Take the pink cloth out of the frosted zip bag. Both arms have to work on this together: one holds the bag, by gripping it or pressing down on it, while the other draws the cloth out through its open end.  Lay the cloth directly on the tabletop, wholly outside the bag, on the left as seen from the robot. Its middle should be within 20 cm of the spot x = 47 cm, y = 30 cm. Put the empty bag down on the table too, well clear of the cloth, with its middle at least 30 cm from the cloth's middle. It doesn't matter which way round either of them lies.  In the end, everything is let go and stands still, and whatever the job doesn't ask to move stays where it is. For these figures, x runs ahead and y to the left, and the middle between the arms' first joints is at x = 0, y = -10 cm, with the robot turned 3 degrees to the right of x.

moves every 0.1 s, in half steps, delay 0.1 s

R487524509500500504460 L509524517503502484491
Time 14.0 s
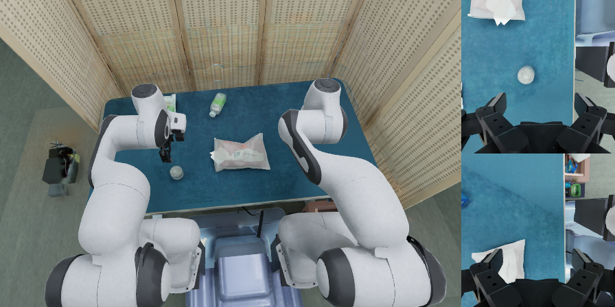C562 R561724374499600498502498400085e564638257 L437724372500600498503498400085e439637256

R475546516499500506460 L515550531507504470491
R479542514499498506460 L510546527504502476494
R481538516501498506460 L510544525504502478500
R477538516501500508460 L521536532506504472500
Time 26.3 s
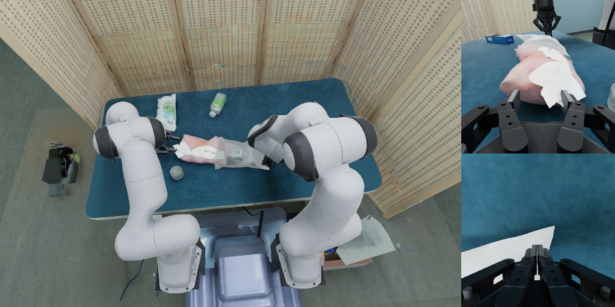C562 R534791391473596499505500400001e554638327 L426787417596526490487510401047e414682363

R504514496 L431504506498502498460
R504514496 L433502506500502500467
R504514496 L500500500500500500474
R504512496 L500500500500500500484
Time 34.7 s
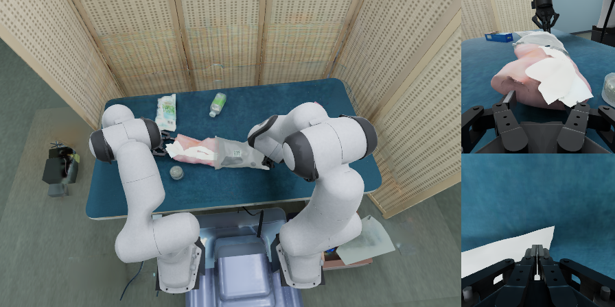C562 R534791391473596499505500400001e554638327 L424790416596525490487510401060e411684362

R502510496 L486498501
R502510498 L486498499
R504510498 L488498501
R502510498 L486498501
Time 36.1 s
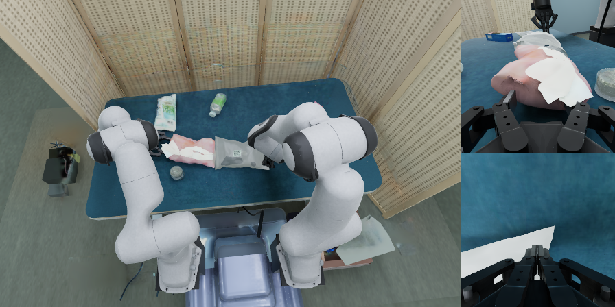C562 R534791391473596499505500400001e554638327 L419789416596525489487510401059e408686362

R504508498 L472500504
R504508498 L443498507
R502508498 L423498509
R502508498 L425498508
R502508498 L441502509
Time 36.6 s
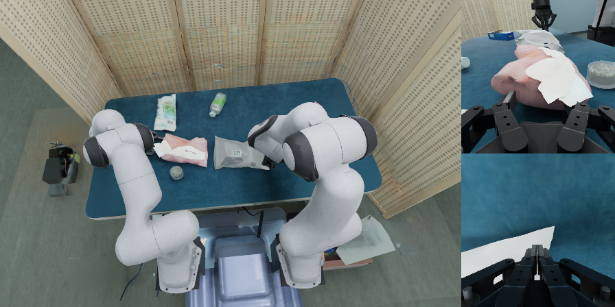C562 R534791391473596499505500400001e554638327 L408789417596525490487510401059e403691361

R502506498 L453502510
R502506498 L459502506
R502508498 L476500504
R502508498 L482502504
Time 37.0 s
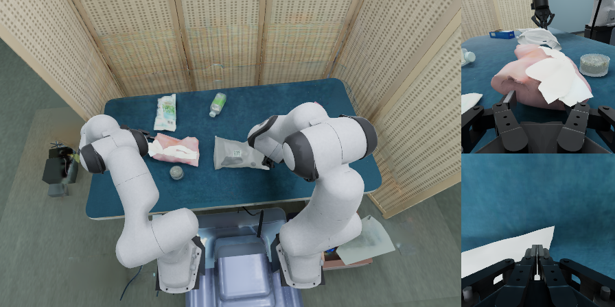C562 R534791391473596499505500400001e554638327 L398790418596525489487510401059e397698359

R502510498 L484502505
R502510498 L478502504
R502510498 L478504502
R502512498 L484504503
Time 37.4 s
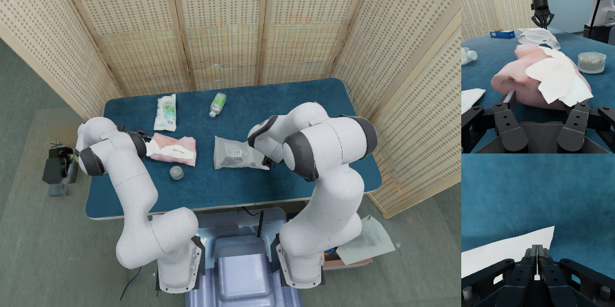C562 R534791391473596499505500400001e554638327 L394790418596525489487510401059e395701358

R502512498 L488504505
R502512498 L484504505
R502512498 L482504502
R502512498 L488504501
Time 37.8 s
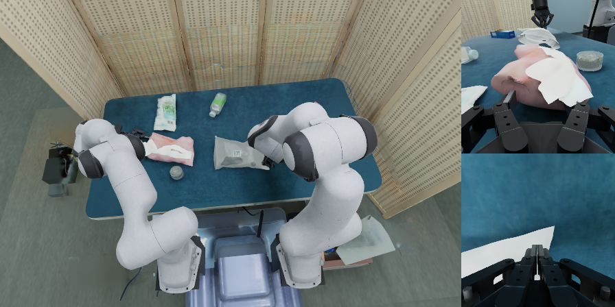C562 R534791391473596499505500400001e554638327 L392790419596525489486509401059e393704358

R502510498 L496504502
R502510498 L502504502
R504510498 L500504502
R504510498 L500504502
R502510498 L500504502
R502510498 L500504502
R502510498 L500504502
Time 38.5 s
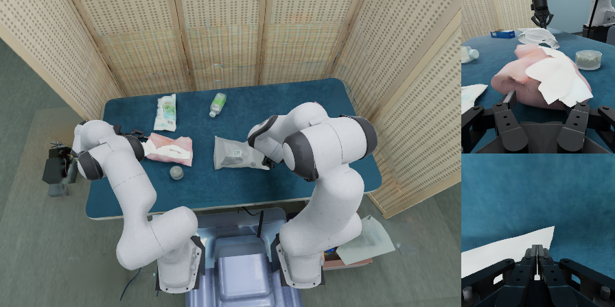C562 R534791391473596499505500400001e554638327 L391790418596525489486510401059e392705357

R502508498
R502508498
R504508498
R504508498
R502508498
R502508498
R502506498
R502506498
R502506498
R502508498
R502508498
R502508498
R502510498
R502510498
R504510498
R502512498
R502512498
R502512498
R504494498500500500540 L500500500502500500526
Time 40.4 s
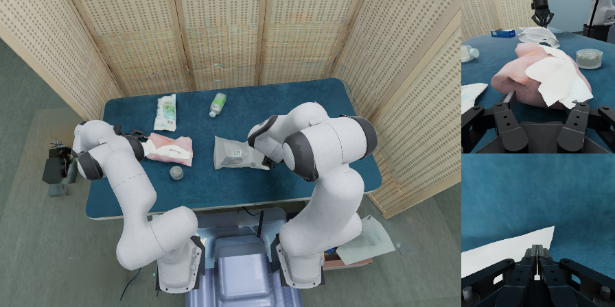C562 R534791391473596499505500400001e554637327 L391791419596525489487510401059e392705357

R504476498500500500540 L500500500502500500526
R514450497500500500540 L476492504500500500526
R522430496498500500540 L453478504498500498519
R519452494498500500540 L456478502498500498510
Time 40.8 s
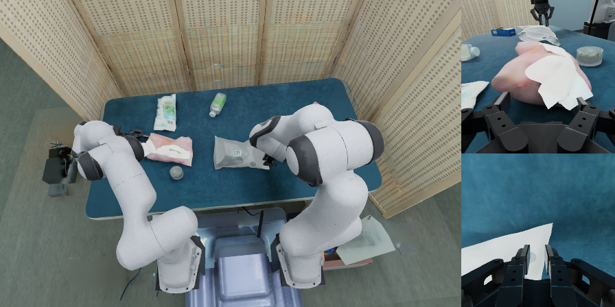C562 R535784391473596499505501400024e556635321 L388791419596526490487510401080e391706356

R529446494498500498540 L460462501
R539432495500500498540 L468448503
R533440495500500500540 L471438506
R513474493500500502533 L478452498
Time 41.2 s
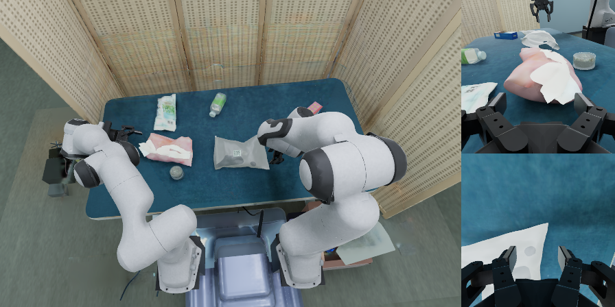C562 R541772391474596500505501400057e561631310 L380783421596526490487510401085e386710353

R496516496498500498524 L496472496
R498512504498500498516 L502478500
R500496504500500500508 L496474498
R502496500 L494476495
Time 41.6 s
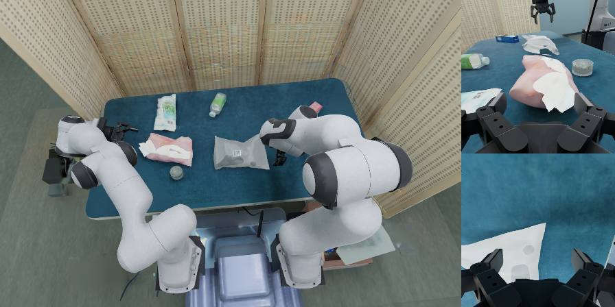C562 R541771390474596499505500400085e562631307 L378778421596525490487510401085e385709352

L496480496
L498480496
L496478498
L496482496
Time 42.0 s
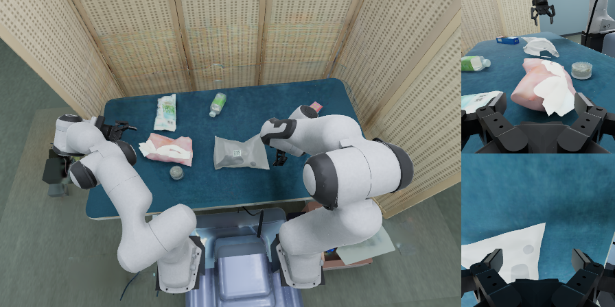C562 R542771390474596499505500400085e562631306 L377775421596525490487510401085e385708352

L498488496
L500492496
L500494496
L500494496
L500494498
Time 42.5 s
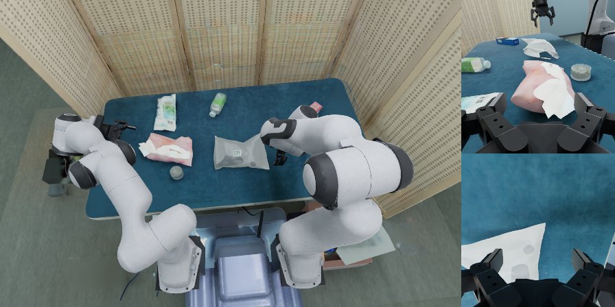C562 R542771390474597499505500400085e562631306 L377774421596525490487510401085e385707352

L500496498
hold
hold
hold
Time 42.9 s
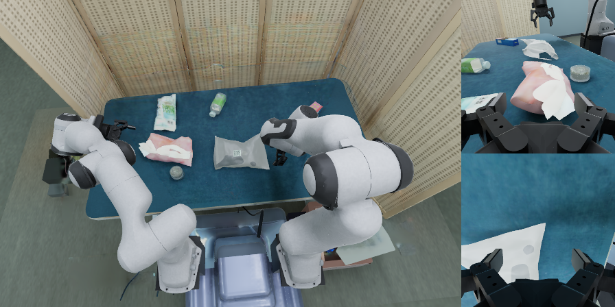C562 R542771390474597499505500400085e562631306 L377773420596525490487510401085e385707352

hold
hold
hold
hold
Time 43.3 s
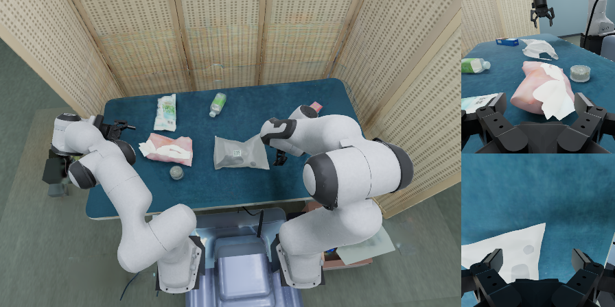C562 R542771390474597499505500400085e562631306 L377773420596525490487510401085e385707352

hold
hold
hold
hold
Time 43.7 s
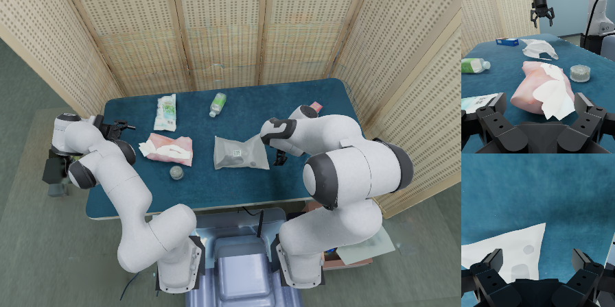C562 R542771390474597499505500400085e562631306 L377773420596525490487510401085e385707352

hold
hold
hold
hold
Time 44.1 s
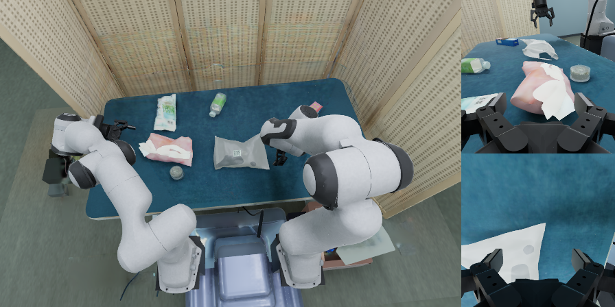C562 R542771390474597499505500400085e562631306 L377773420596525490487510401085e385707352

done
